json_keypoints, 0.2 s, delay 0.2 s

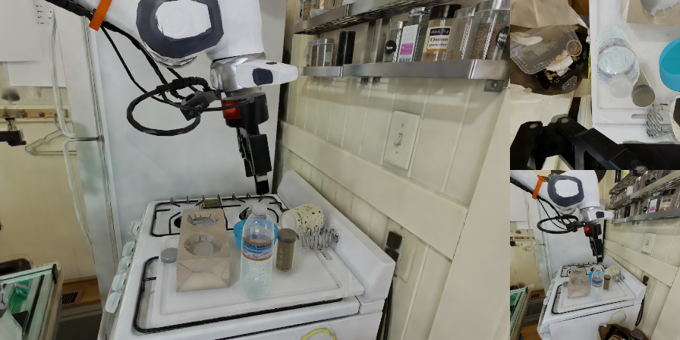R 491 -125 309, 17 -8 -98, 25 97 -3, 87. Camera 265 -541 501, 44 83 -33, 89 -45 5
{"arm": {"points": [471.5, -116.0, 426.6, 478.1, -177.0, 310.5, 504.8, -73.8, 306.8]}}

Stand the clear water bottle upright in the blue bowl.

{"arm": {"points": [476.0, -121.6, 413.6, 484.2, -178.9, 295.7, 508.7, -74.8, 295.3]}}
